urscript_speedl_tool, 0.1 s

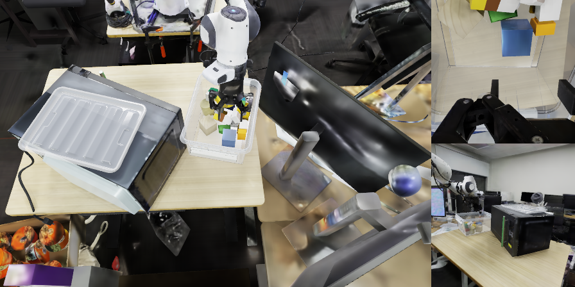R 46 787 524, 1 95 -32, 99 -5 -13, 70. Camera 948, -1 88 48, 100 1 0

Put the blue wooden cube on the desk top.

speedl(in_tool([-0.005, 0.001, 0.027, 0.00, 0.00, 0.00]), a=5)
rq_move(50)
